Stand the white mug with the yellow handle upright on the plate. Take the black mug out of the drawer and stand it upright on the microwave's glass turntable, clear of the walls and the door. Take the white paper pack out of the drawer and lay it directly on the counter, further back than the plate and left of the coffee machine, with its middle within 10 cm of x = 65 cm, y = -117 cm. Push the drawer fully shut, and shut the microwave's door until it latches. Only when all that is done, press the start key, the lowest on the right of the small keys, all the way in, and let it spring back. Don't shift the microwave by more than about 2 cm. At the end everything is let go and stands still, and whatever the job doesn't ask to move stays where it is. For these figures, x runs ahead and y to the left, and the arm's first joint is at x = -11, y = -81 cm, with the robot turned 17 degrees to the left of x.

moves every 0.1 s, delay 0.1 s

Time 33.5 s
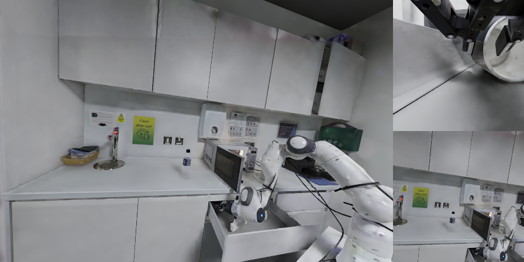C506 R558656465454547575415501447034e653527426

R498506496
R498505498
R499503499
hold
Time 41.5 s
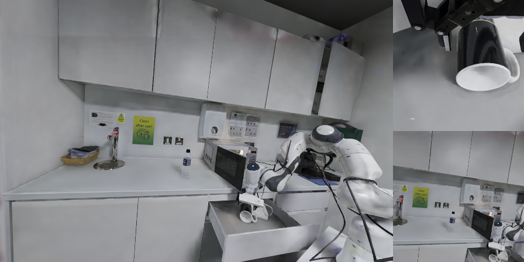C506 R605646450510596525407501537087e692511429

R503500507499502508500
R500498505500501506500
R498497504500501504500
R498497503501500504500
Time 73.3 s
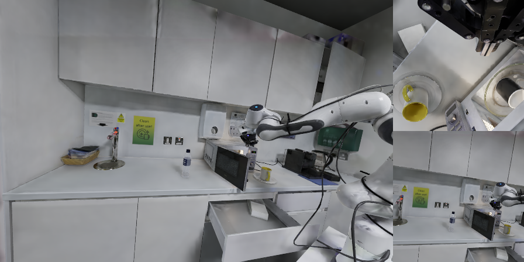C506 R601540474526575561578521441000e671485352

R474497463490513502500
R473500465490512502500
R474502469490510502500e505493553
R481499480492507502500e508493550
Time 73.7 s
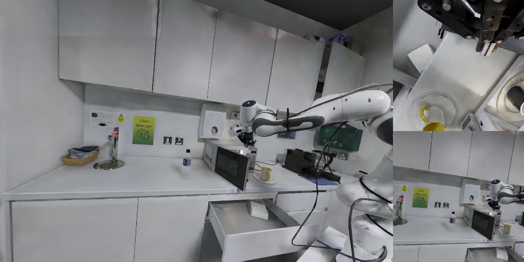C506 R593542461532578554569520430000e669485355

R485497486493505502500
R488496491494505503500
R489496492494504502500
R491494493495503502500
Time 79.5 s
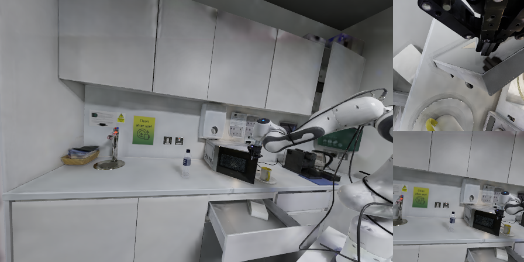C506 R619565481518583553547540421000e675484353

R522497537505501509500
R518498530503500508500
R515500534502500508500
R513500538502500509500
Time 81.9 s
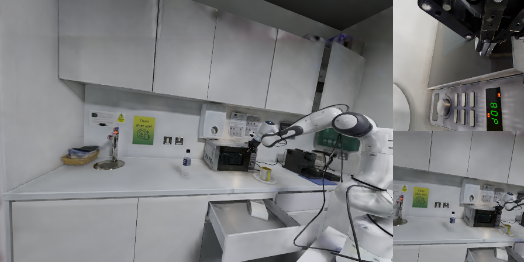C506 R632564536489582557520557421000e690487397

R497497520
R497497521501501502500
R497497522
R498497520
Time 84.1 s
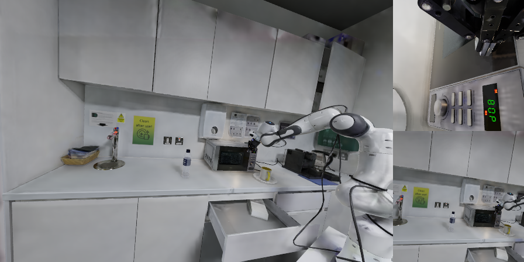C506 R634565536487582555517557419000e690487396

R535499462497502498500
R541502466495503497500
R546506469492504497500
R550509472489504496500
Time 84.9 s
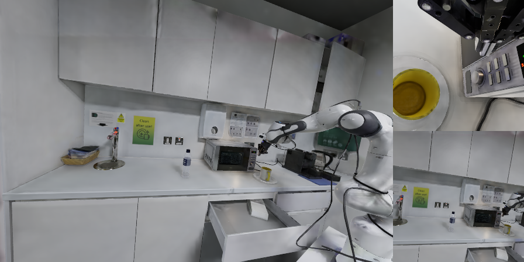C506 R655569524491590542512543411000e688483385

R535505482491503498500
R536505483491503498500
R536506481490503498500
R542507480488503498500
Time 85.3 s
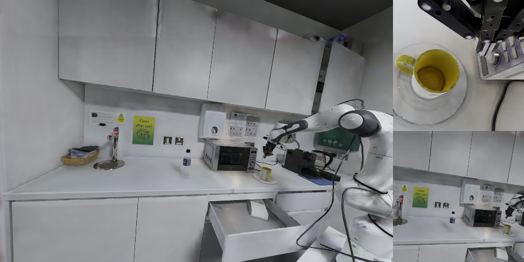C506 R666573520494594533509533406000e689483385

R532503485491502499500
R531506486491503499500
R531510486490503500500
R535516485488504499500
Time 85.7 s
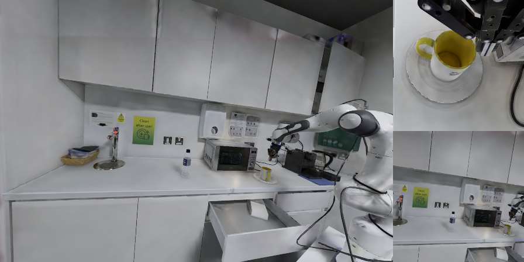C506 R678577515497597522505522403000e691483385

R527512491491502500500
R525519494491502500500
R525525495490502499500
R526530494490503498500
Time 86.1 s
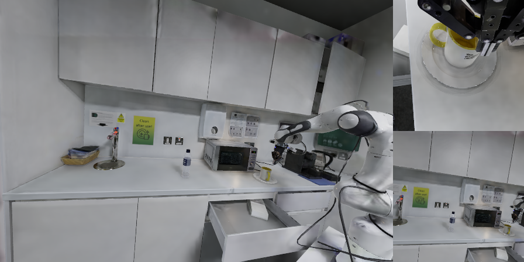C506 R684582512497599514502514401000e693484388

R522524497492503498500
R519522499493503498500
R516519500494503498500
R514516500494503498500
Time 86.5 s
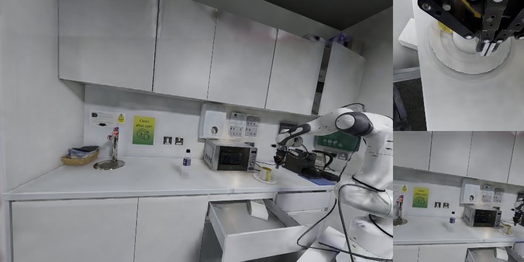C506 R690590510498600507500507400000e696485392

R513514500495503498500
R512512501496503498500
R511509501496503497500
R510507501497502497500
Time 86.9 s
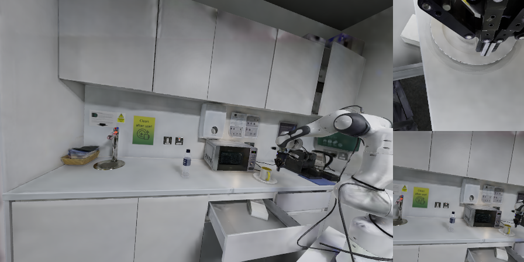C506 R692595509498600503498503400000e698486395

R509506501497502498500
R509506501497502498500
R510507500497502498500
R508504501498502498500
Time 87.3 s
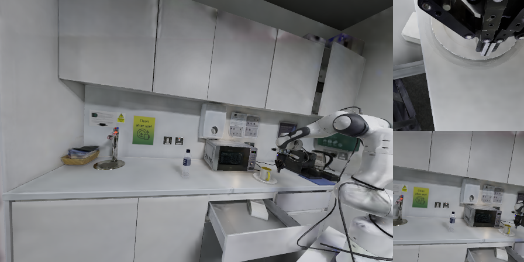C506 R693598509499600501497501400000e699487397

R507502501498502498500
R506499502499501498500
R505498502499501497500
R505498502499501497500
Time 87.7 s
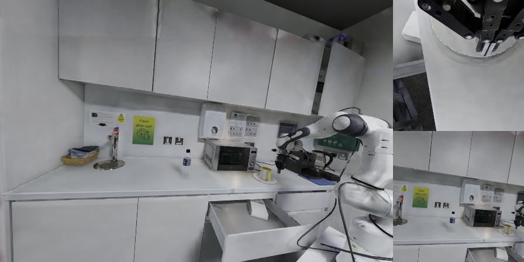C506 R694599509499600501497501400000e700487397

R505498502
R503499502
R502499501
hold
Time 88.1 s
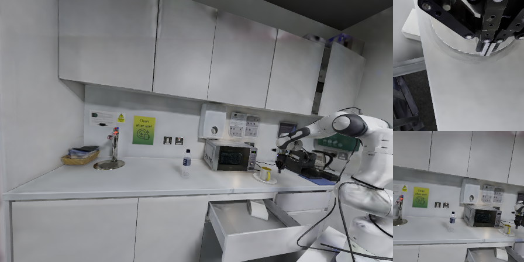C506 R695598509501600500496500400000e700487398

hold
hold
hold
hold
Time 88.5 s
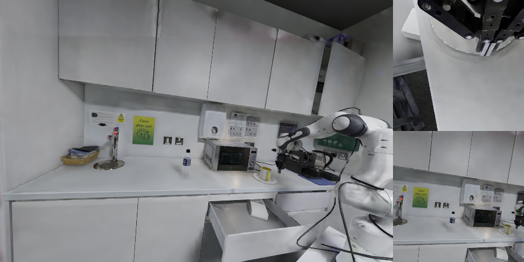C506 R695598509501600500496500400000e700487398

hold
hold
R500510500500500500540
R499521500500500500540
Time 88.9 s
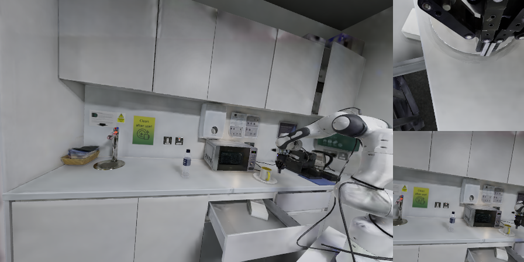C506 R695598509501600500496500400003e700488399

R499531500500500500540
R499537501501500501540
R498540502502500501540
R499540502503500501540
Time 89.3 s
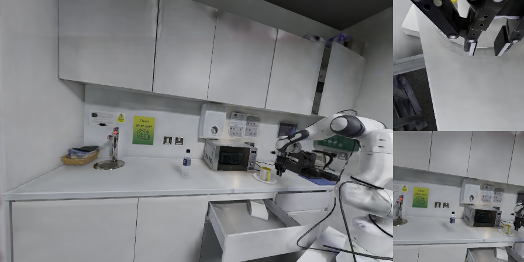C506 R695607509501600497496497400039e702490402

R496536502503500501540
R493532502503500500539
R489522502503500500530
R486513502503500500520
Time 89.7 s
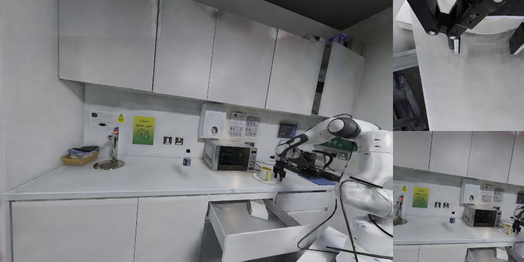C506 R694616509501600497496497400076e704492407

R482506503504500500512
R481502503504500500500
R475500503504500500500
R471500503503500501500
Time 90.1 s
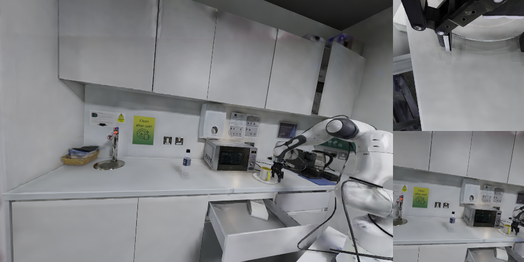C506 R689618509502600497496497400087e703493408

R465501503503500501500
R461501503503500501500
R460501503503500501500
R460501504503500502500
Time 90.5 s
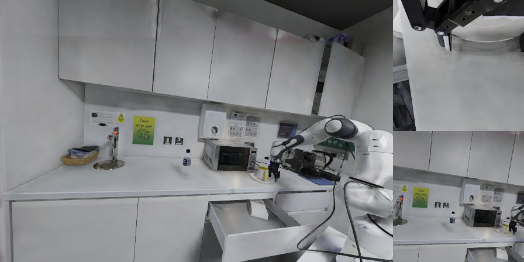C506 R679618509502600498495498400087e700493409

R466502504502500502500
R472502505502500502500
R481502505
R487502505
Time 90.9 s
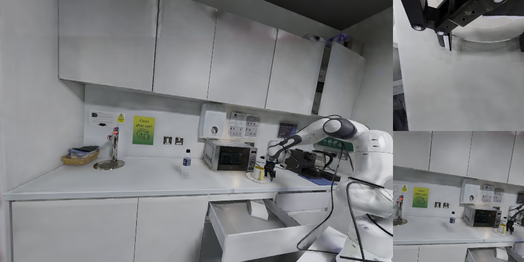C506 R673618509502600498496498400087e699493410

R498495504
R506488503
R509472503
R511458501
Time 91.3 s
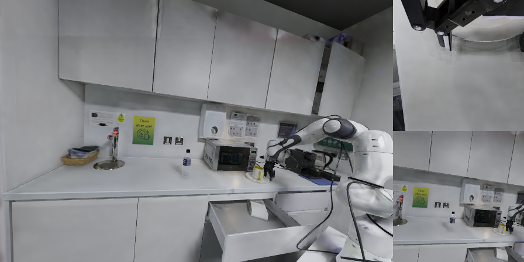C506 R674616511502600499495499400087e698493409

R507462497
R502471494
R498484492500498503500
R496492491500498503500
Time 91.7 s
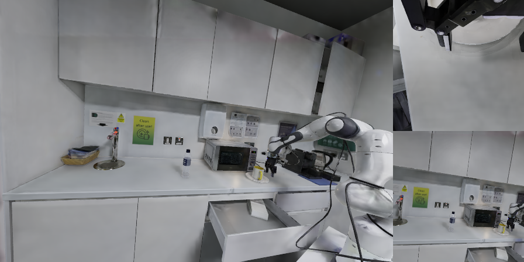C506 R676608512503600500494500400087e698491406

R497496491499498503500
R499497492
R500497493
R500498495
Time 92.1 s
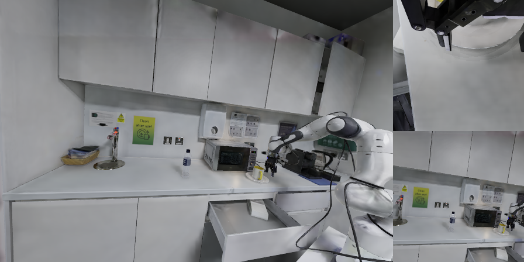C506 R676607511501600499496499400087e698491405

R500498497
hold
hold
hold
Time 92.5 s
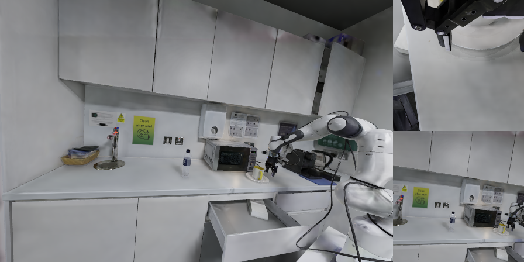C506 R676606510501600499496499400087e698490404

R500501502
R500501502
R500501502
R500501502
R500501502
R500501502
R500501502
R507495495501508500460
R514489487501516500460
R519485480501523500460
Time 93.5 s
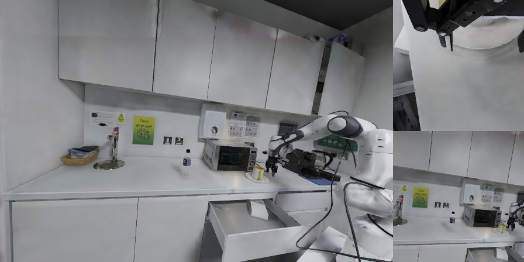C506 R676606509500600499491499400074e698489402

R521482474501527499460
R518483469502529498460
R514485465502529498460
R507489463503529497460
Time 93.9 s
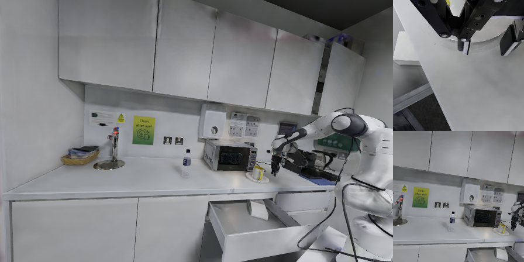C506 R681602503498600499466498406035e696486395

R503492463504529497464
R497497462506529497474
R492500461506529497484
R486503460507529497493
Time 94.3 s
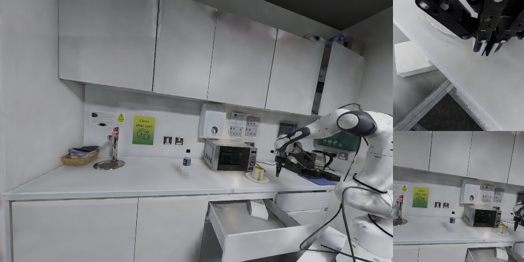C506 R681601493499600501441500419000e690483385

R483504460507529497500
R482505461507529497500
R482505461508529497500
R481506464508529497500
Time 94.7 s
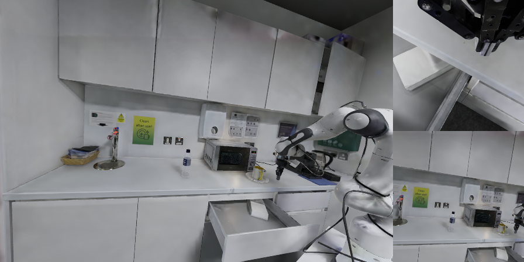C506 R675604482502600504421504439000e685482374

R480506465508529498500
R478508467509528498500
R476509470509528498500
R475510472509528499500
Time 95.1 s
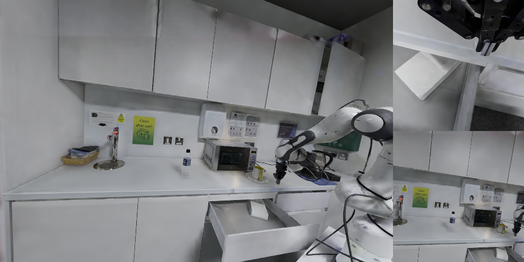C506 R668607472504600509407507464000e679482365

R473511474510528499500
R471513477510528500500
R469514479511528500500e487505481
R467516481511527500500e487505486
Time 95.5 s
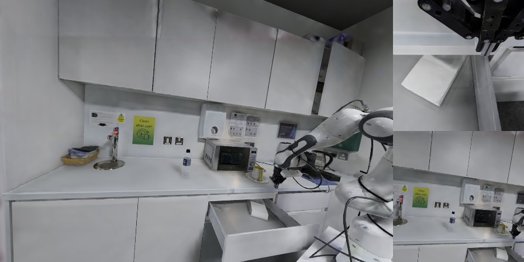C506 R659612465508599514401509491000e674484359

R465517483511527501500
R464518485511526501500
R465518487511526501500
R477511493508519500500
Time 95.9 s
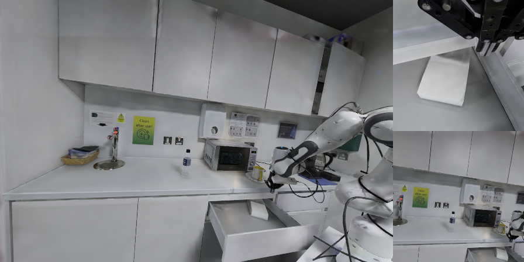C506 R648619459510597520402506519000e670485357

R479510495508517499500
R481508497508516500500
R479508498508515500500
R482504500506511499500
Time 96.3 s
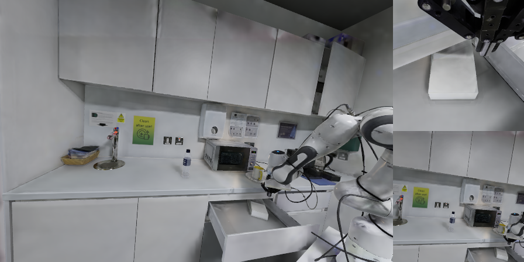C506 R643623455513596523407504536000e665487356

R483502501506509499500
R483501503506508500500
R482500503506508500500
R482500503505507500500
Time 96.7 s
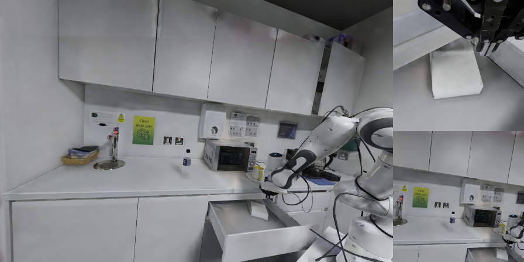C506 R641626454516596525411503545000e662488356

R482499503505506500500
R482499503505506501500
R482499503505506501500
R482499503504505501500
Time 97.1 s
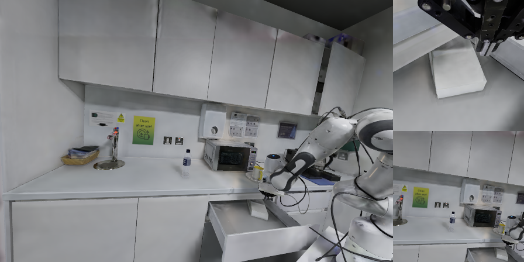C506 R638627453518595526414502551000e659489355

R484498504504504501500
R486496505503502501500
R488495505503501501500
R488495505
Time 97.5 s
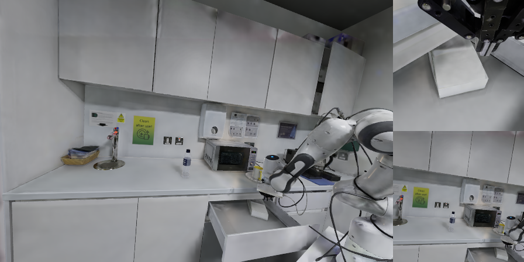C506 R638628453519595526415502553000e658490354

R488495505
R488495505
R489496504
R493497503
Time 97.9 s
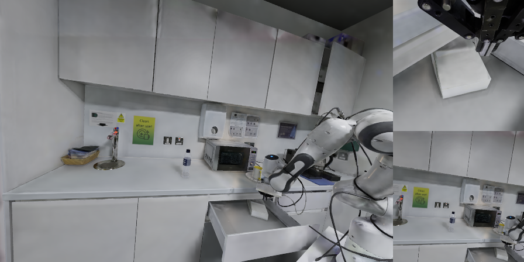C506 R635627453518594528415500553000e658491354

R497498502
hold
hold
hold
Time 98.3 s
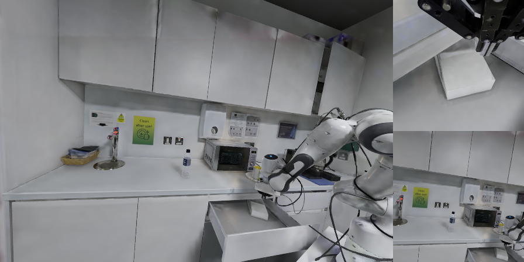C506 R634626454518594529415500553000e657491353

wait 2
R498499499e502499501
R491496499500500502500e506497502
R481490498500499504500e513493504
R469484496500498506500e522489507
R459479492499498508500e531484513
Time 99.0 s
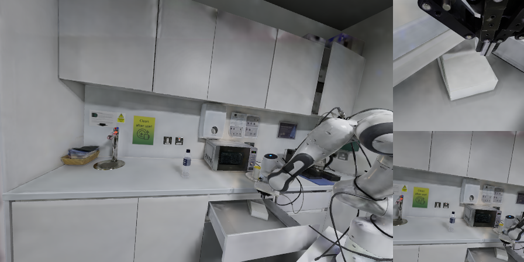C506 R631624455516594531415497553000e659490353

R453477488497498509500e539480522
R452479485495498510500e544479533
R454483484492499509500e545479544
R458491483491500508500e542482555
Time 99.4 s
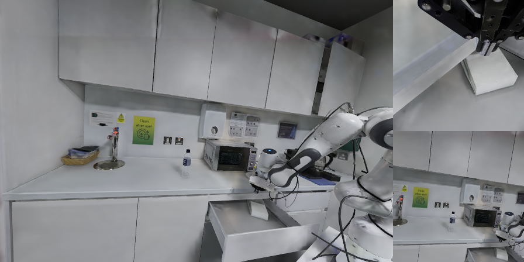C506 R614613453505594534415486551000e669486357

R464501484490501506500e537487564
R470513486489501503500e528493572
R477527488490502499500e517499577
R485540491491503496500e505506579
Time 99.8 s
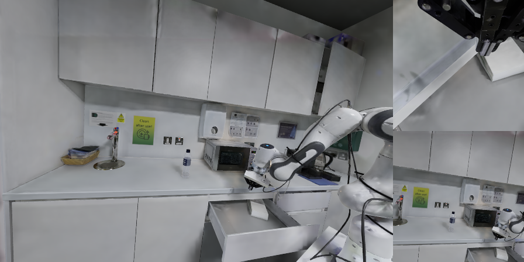C506 R605611451499595531416482552000e676483368

R492552495493503493500e493513578
R499562499495503490500e481519574
R506569503498503486500e470525567
R512572506501502484500e461529558
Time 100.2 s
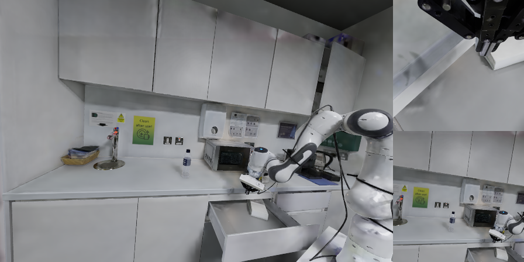C506 R602622451504596528418487555000e675486384

R517572510504501483500e455532548
R521568514507500483500e453533538
R523562518510499483500e453532528
R524554519511498484500e455531520
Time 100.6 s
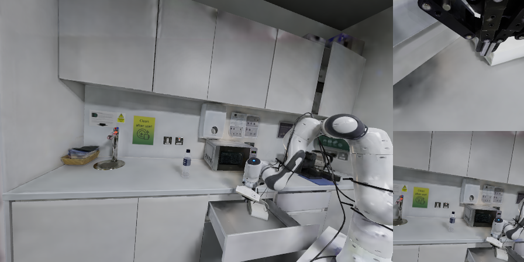C506 R605638453516593533418494556000e666492395

R522545519511497485500e459528514
R520536517509497487500e466524509
R517527514507497489500e474518506
R515520510505497492500e482513505
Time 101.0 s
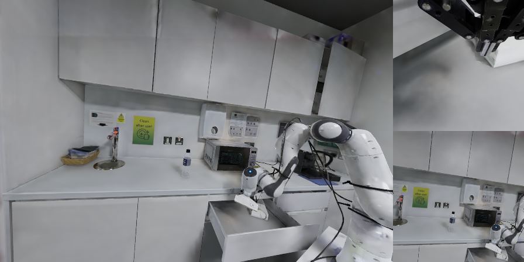C506 R608647457524588540417497555000e658497398

R514515507504498493500
R514513504503498494500
R514512503502498494500
R514513502502498494500
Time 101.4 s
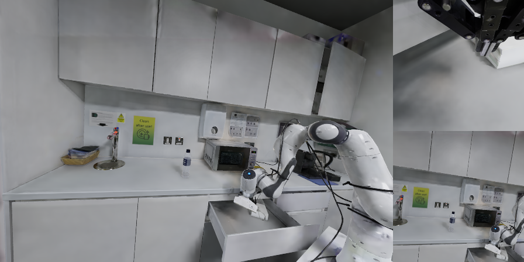C506 R608648459524587542417497555000e655499399

R515513502502498494500
R512512501501498495500
R508509500500499496500
R504505500
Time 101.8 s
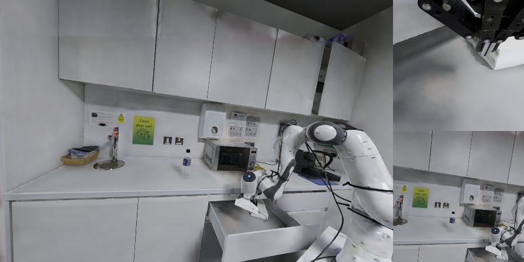C506 R612651459528586543416500554000e654500399

hold
R498498501
R499498501
hold
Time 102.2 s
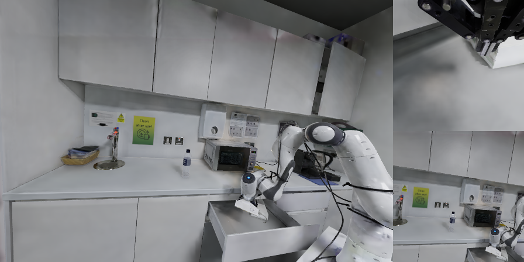C506 R612651459528585544416501554000e653500400

hold
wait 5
R506511507499500501500
R512522514497500502500
R512525515497499502500
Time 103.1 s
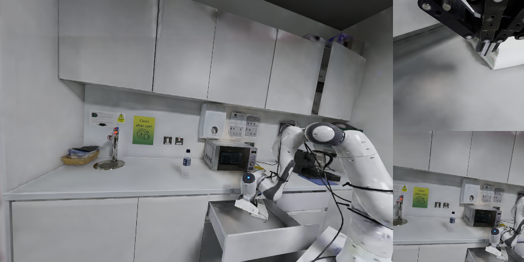C506 R613652461529585544416501554000e653501401

R514531515496500504500
R514534514495500505500
R515527504495500505500
R517519495495500506500
